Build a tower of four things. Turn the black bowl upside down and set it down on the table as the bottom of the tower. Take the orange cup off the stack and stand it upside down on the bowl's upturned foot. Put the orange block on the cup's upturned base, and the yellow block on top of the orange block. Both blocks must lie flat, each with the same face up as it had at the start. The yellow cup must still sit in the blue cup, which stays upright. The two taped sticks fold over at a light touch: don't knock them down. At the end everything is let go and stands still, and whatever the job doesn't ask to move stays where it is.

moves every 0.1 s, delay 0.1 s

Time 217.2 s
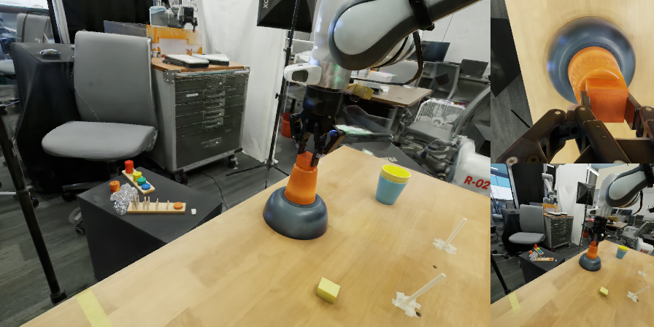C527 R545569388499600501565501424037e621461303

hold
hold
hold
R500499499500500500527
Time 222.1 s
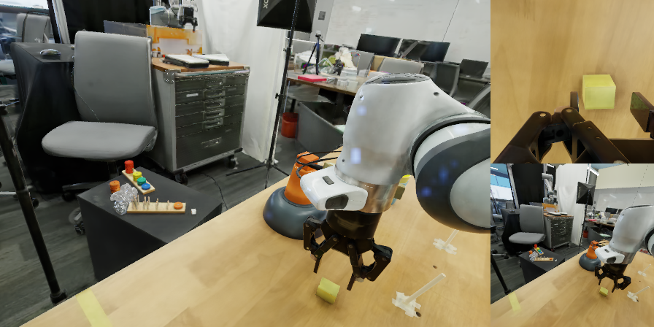C527 R551599331502600499584498446057e619449292

R497501498
R497501498
R498501497
R500501496
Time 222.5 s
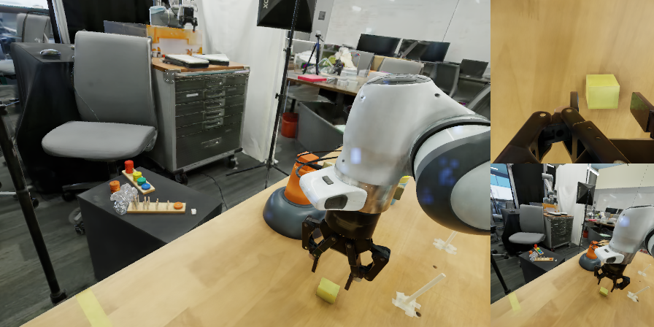C527 R550599332501600500584499445057e619449292

R502501496
R502500497
R502499499
R501498500
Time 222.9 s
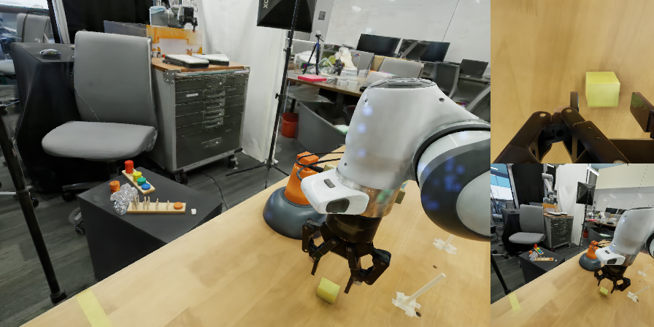C527 R550599331500600500584500445057e619449292

R501498501
R501498501
R501498501
R501498501
R501498500
R501498500
R501498500
R501498500
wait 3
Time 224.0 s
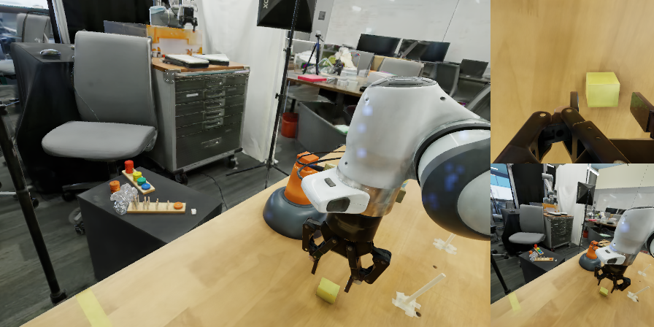C527 R550599331499600500584501445057e619449292

R501506499499499499500
R501511499499498499500
R501514500500497499500
R500514500
R497516500
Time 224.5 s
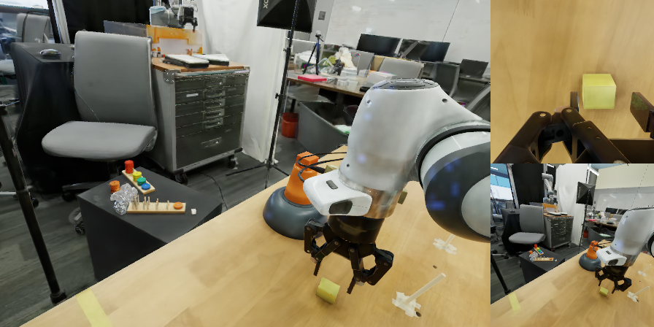C527 R552600331501600501585500447057e619449292

R495517500
R494518500
R493519500
R493519501
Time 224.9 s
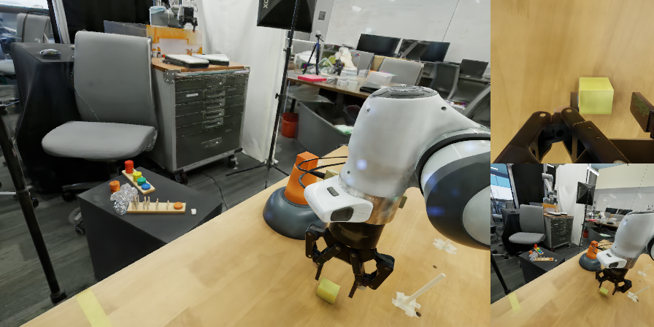C527 R553602330501600500585499448057e619450293

R492516502
R492513503
R491510504
R491509504
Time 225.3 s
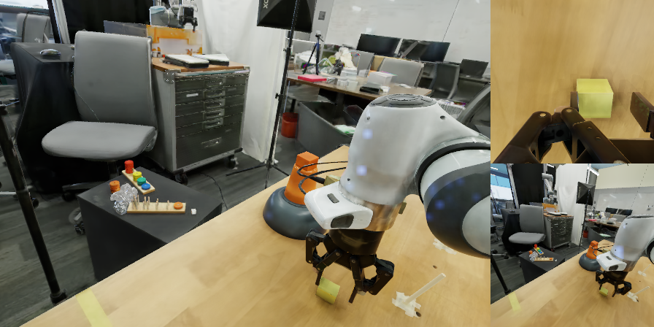C527 R553604330501600500585499448057e618452294

R491509504
R492509503
R494507502
R497504501
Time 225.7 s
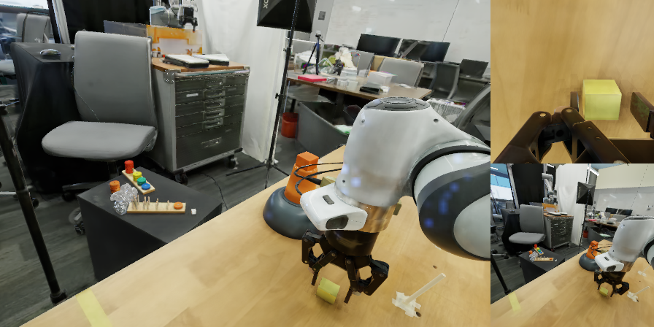C527 R551606330501600500585500448057e617453294

hold
hold
R501498500
R501498500
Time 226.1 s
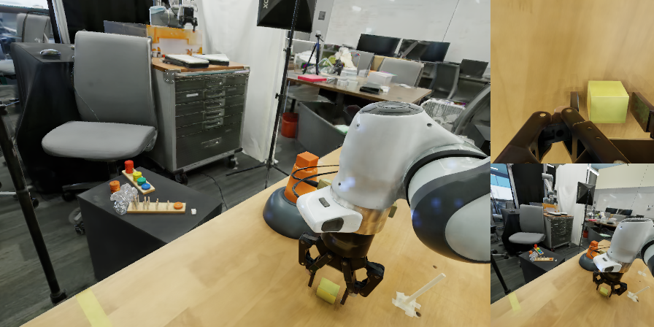C527 R550607331500600500585500448057e616454295

R501498499
R501498499
R501498499
R501498499
R501498499
R501498499
R501497499500500500460
R501497499500500500460
R501497499500500500460
R502498499500500500460
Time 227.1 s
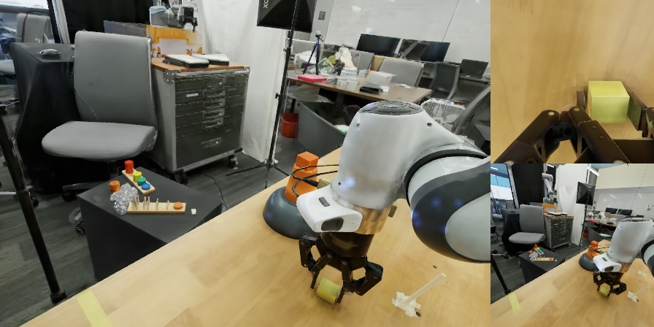C527 R550607331500600500585500448041e616454295

R502498499499500500463
R502499498499500500466
R502499498499500500466
R502499498499500500466
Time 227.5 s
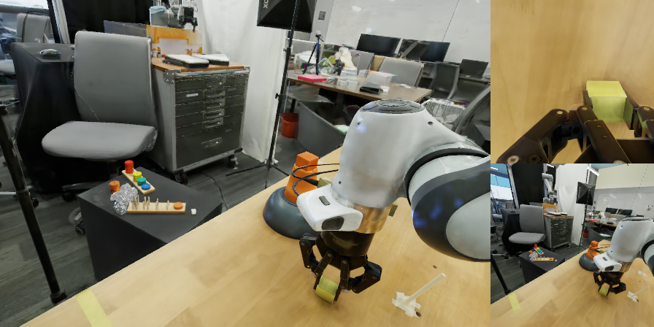C527 R550606331500600500585500448034e616454295

R501499499
hold
hold
hold
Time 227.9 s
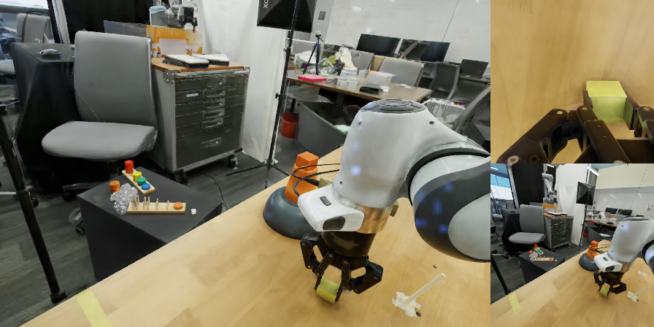C527 R551606331500600500585500448034e616454295

hold
hold
hold
hold
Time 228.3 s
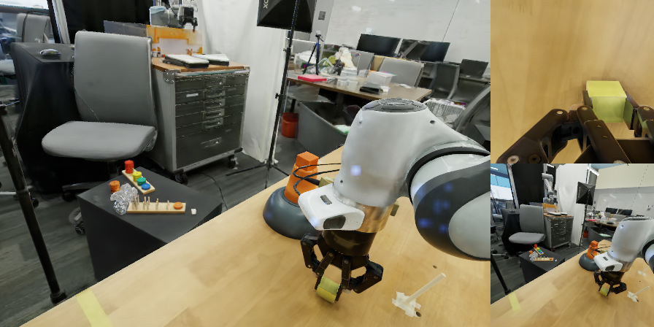C527 R551606331500600500585500447034e617454295

hold
hold
hold
R501488500
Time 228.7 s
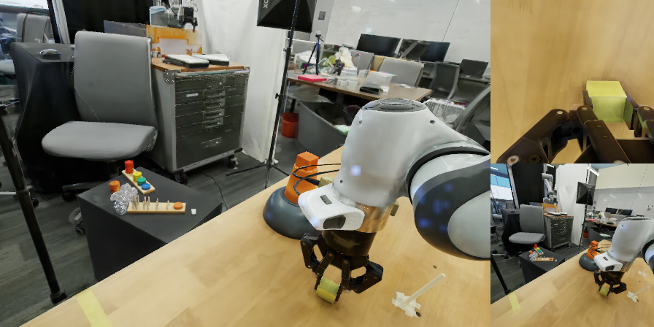C527 R551606331500600500585500448034e617453295

R501476500
R500456508
R501441516
R501434531
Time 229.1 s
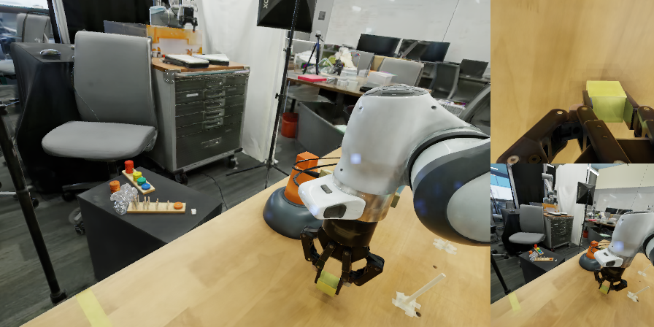C527 R550600331499600499585500448034e619451293

R501434542
R499438550
R495442553
R492445554
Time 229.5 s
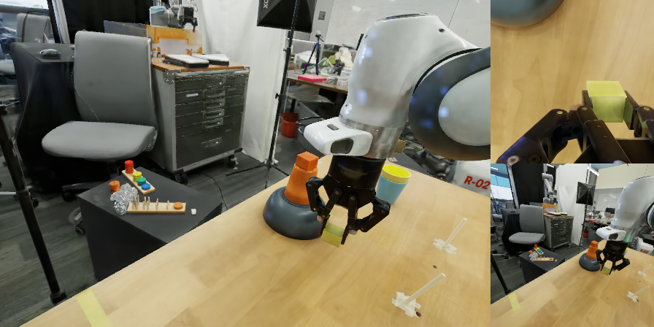C527 R550580343500600500585500448034e626443289

R490447554
R489448556
R489450558
R489462557
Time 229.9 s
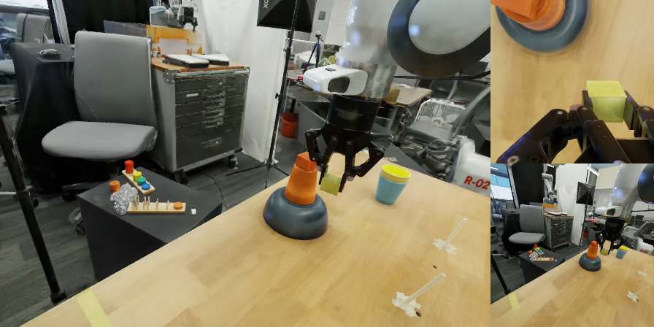C527 R549563358501600500585500448034e628442288

R488476556
R487490555
R488502543
R488511542
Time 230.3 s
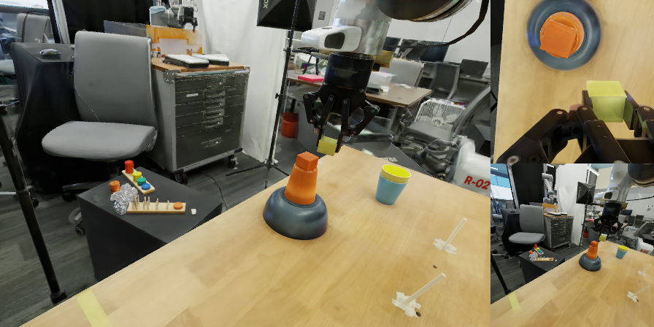C527 R548551372500600501586500448034e628444291

R489516540
R490517539
R492516537
R493514531
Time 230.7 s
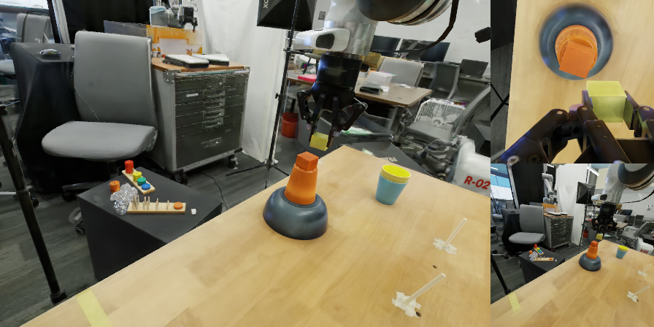C527 R547553380499600498585500448034e626451297

R493515524
R494516519502500497490
R495517516502500497490
R496517515503500497490
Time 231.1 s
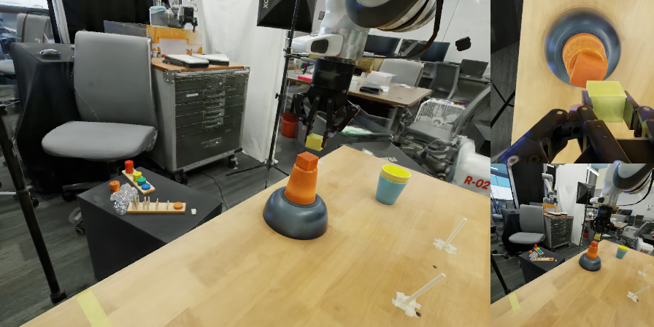C527 R546555384498600497585501448034e625455301

R497517515503500497490
R497517515503500497490
R497516515503500498490
R496514515503500498490
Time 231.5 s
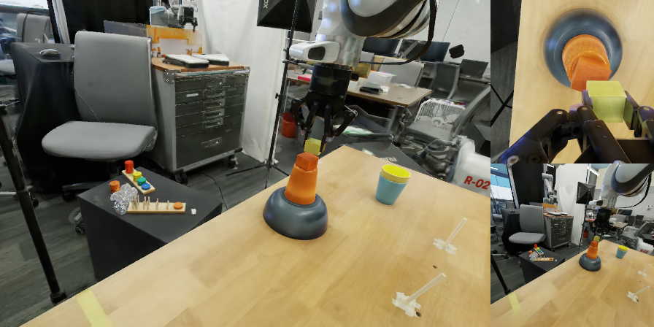C527 R546558385499600497586500448034e625457302

R496511515503500498490
R496509514504501498490
R496508514504501498490
R496508513504501498490
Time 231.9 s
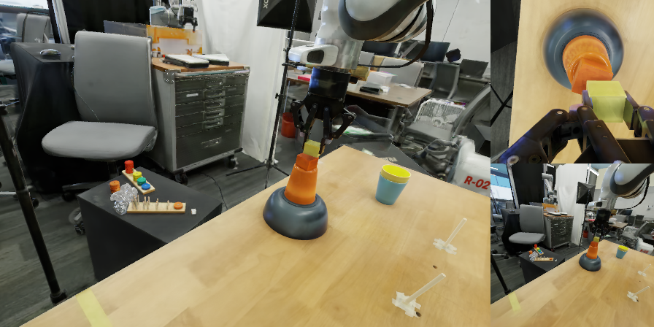C527 R546559385498600496586500448034e624458302

R497508513504501498490
R496507511503501499490
R496506508
R497503506
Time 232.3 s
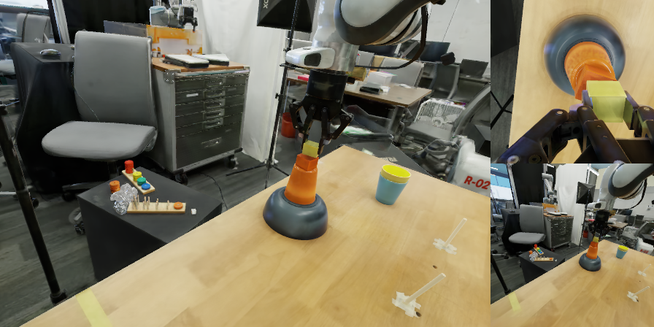C527 R546561387500600499586499449034e623459303

R498501504
hold
hold
R501499499
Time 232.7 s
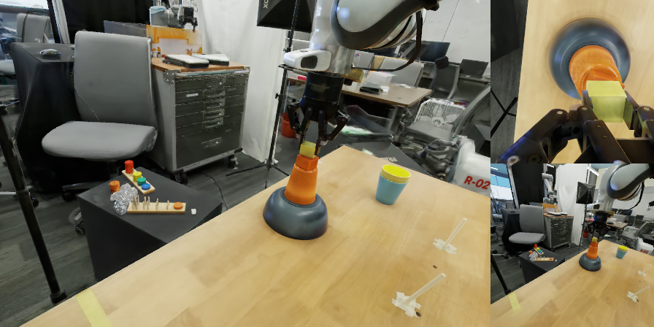C527 R545562389500600500585500448034e622461304

R501499498
R501499498
R501499498
R501499498
R501499498
R501499498
R501499498
R500499499500500500530
R500499500500500500530
R500499500500500500530
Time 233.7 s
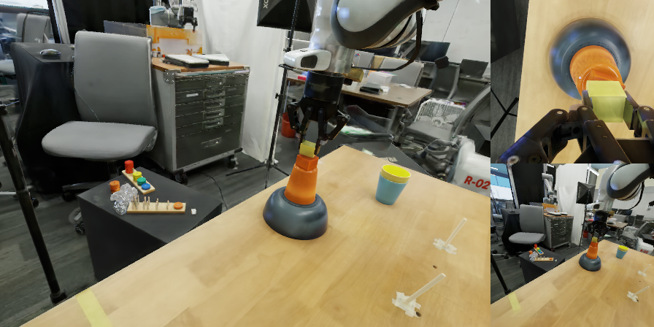C527 R545562389500600500585500448037e622461304

R500499500500500500523
R500499500500500500515
R500499500500500500506
hold
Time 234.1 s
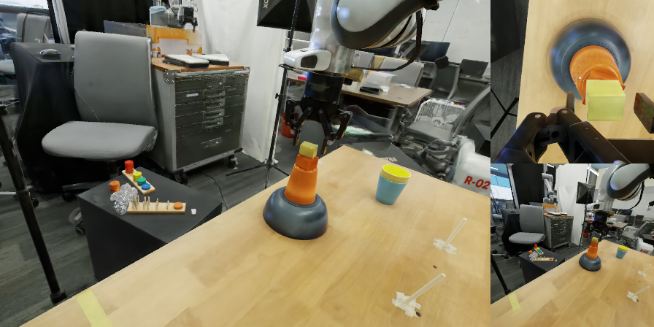C527 R545562389500600500585500448064e622460304

hold
R500483500
R500466500
R500450500
R501439497
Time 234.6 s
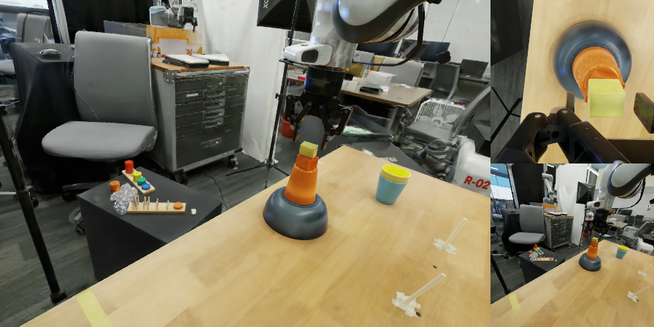C527 R544557390499600502585502448064e622459303

R502454494
R502473493496500499500
R502491493496499499500
R501502494495499500500
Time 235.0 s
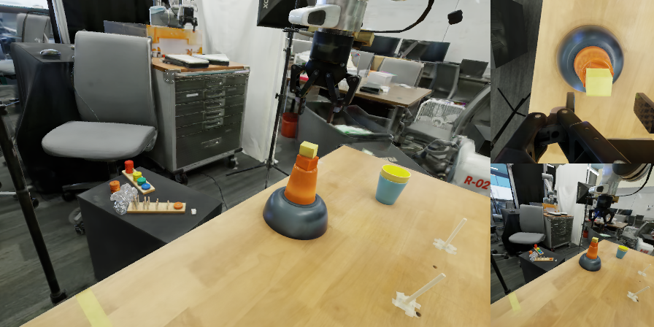C527 R544543390500600504585502447064e623455300

R500504494496499500500
R500504495496499500500
R499503496496499500500
R499502498
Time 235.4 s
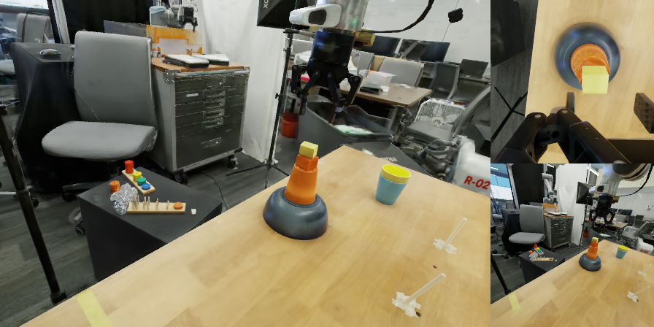C527 R545543389501600501585500447064e623455300

R498501501
R498500502
R498500502
hold
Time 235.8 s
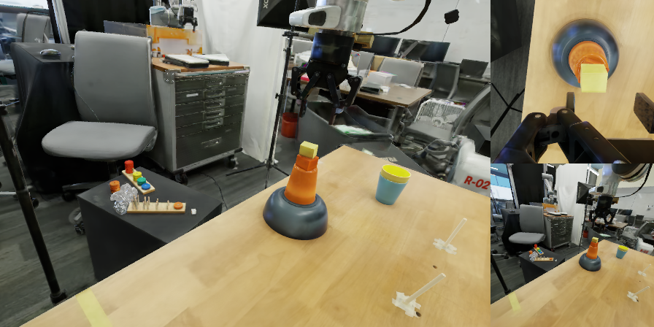C527 R545544389500600499585499448064e623456300

hold
hold
hold
hold
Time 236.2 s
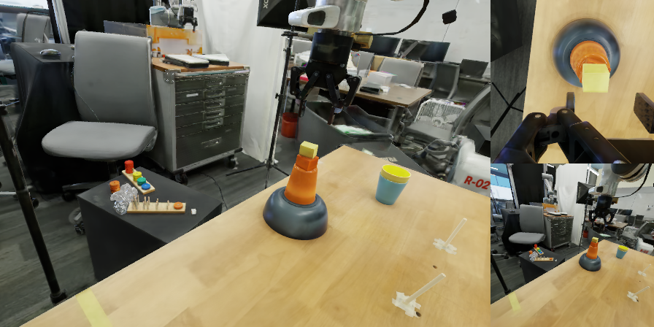C527 R544544389500600499585499448064e623456301

hold
hold
hold
hold
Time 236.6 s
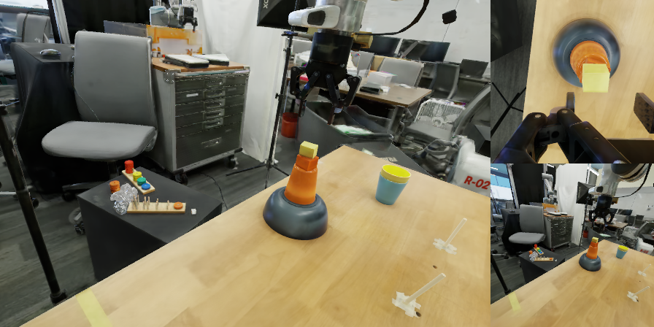C527 R544544389500600499585499448064e623456301

hold
hold
hold
hold
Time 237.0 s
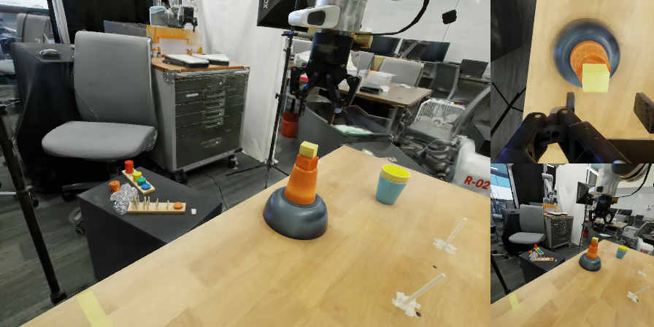C527 R544544389500600499585499448064e623456301

hold
hold
hold
hold
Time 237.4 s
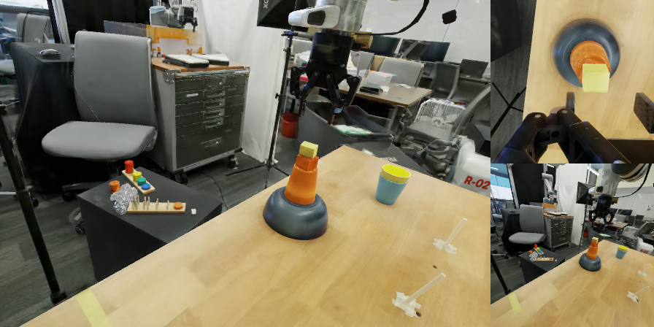C527 R544544389500600499585499448064e623456301

done
